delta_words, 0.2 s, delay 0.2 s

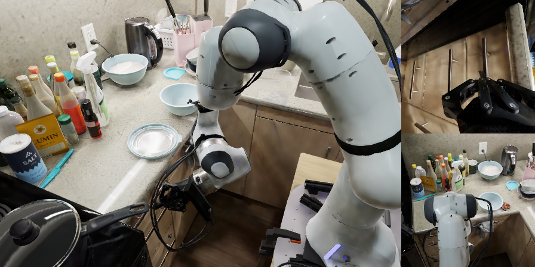R -148 765 524, -85 49 -18, -52 -83 22, 0. Camera 674, 0 65 76, 100 0 0

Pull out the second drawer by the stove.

R right 36 down 33 near 16 tipnear 1 cw 1 open 38
